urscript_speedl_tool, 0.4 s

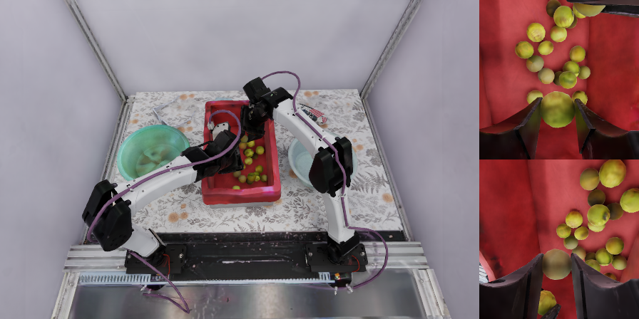R 11 784 555, -36 89 27, 93 38 1, 32. L -19 794 445, 28 75 60, 93 -36 0, 36. Camera 956, -1 86 50, 100 1 0

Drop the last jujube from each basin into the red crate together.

speedl(in_tool([0.001, 0.002, 0.000, 0.00, 0.00, 0.00]), a=5) # right
rq_move(200) # right
speedl(in_tool([-0.001, -0.001, 0.000, 0.00, 0.01, 0.00]), a=5) # left
rq_move(185) # left
